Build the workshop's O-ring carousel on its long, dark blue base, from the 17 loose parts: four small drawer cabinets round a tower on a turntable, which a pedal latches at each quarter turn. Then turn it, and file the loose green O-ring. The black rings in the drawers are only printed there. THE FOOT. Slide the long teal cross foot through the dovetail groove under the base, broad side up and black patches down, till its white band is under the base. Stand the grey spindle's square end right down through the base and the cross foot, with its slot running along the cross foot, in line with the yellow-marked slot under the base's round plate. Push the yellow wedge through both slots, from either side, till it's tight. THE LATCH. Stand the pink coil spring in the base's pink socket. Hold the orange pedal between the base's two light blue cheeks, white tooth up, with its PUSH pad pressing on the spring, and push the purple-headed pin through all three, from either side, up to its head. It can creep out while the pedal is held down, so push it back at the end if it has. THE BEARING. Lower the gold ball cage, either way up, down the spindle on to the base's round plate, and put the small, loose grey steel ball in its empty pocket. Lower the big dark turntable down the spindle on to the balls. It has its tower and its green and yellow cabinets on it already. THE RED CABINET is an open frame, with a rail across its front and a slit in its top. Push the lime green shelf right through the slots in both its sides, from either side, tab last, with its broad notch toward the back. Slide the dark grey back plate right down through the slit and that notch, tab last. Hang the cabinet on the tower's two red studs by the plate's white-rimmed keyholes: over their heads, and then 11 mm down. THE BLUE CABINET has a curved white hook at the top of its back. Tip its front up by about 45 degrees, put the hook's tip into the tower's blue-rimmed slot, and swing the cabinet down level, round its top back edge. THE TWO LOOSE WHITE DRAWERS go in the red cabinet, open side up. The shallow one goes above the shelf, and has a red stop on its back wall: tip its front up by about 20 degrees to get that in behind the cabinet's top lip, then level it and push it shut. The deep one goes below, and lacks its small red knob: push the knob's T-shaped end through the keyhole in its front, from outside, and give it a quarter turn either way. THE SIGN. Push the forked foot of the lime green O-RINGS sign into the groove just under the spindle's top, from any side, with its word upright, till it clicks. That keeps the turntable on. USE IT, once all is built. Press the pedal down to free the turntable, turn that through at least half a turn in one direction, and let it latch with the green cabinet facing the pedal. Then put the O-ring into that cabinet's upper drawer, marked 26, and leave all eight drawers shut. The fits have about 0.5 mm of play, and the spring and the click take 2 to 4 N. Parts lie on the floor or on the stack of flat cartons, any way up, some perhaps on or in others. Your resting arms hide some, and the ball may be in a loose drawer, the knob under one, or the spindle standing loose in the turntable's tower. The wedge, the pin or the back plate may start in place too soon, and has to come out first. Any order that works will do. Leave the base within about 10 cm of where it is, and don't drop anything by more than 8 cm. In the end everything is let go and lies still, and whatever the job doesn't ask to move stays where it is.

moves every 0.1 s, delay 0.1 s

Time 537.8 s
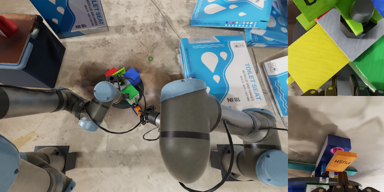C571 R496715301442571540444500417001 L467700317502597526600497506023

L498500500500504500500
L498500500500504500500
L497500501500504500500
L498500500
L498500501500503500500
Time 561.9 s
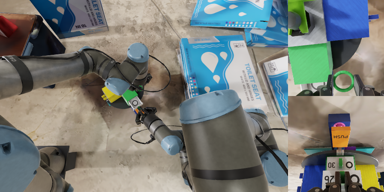C571 R496700302456564562418500442009 L495687323500600499586500551035

L485501459500494500490
L493501482
L498500496
hold
hold
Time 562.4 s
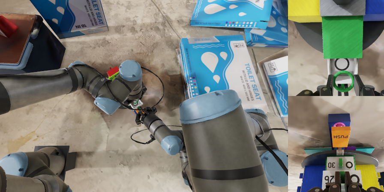C571 R496700302456564562418500442009 L490687309500600499582501557035

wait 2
L500504500
L500507500
L500509500
L500509500
L500509500
L500508500
L499507499
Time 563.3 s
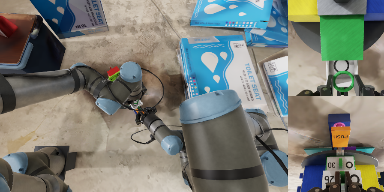C571 R496700302456564562418500442009 L491691309500600500582500557035

L500506499
L500506499
L500506500500499500490
L500505500
L499505499
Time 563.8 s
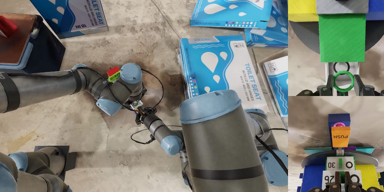C571 R496700302456564562418500442009 L491693309500600500581500558035

L500505499
L500504499
L500504500
L500503500
L500504500
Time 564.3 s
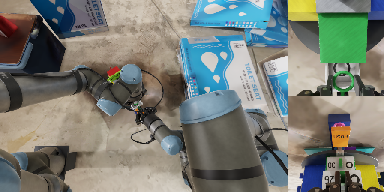C571 R496700302456564562418500442009 L491694309500600500581500558035

L500504499
L499504499
L499504499
L500504499
L500504499
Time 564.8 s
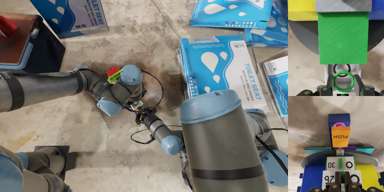C571 R496700302456564562418500442009 L491695309500600500581500558035

L500504499
L500503499
L500503499
hold
hold
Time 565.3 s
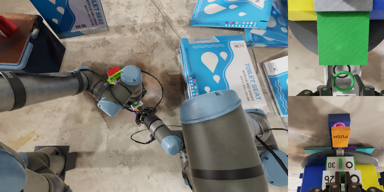C571 R496700302456564562418500442009 L491696309500600500581500558035

hold
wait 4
L500499500501500500514
L500499500501500499508
L500499500500500500508
L500499501
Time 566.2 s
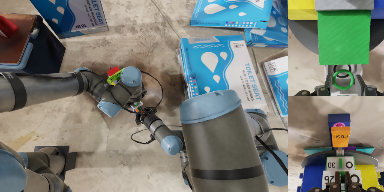C571 R496700302456564562418500442009 L491697309500600500581500558042

L499482501
L499466501
L500452501
L500452501
L500469501
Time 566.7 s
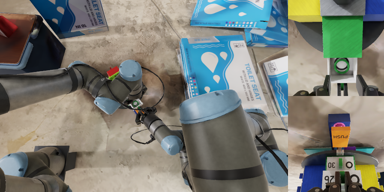C571 R496700302456564562418500442009 L491685309500600499581500558043

L500486501
hold
hold
L491486513
L482473526
L475463536
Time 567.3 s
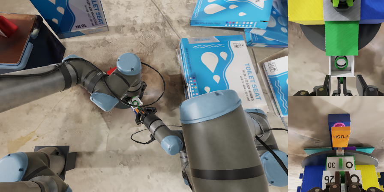C571 R496700302456564562418500442009 L488675313500600500581500558043

L475464536
L475463536
L476463535
L476463535
L476464535
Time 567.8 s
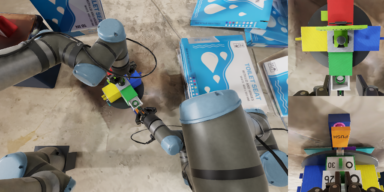C571 R496700302456564562418500442009 L476658329500600499581500558043

L475463536
L475463535
L475463535
L475464535
L484477522
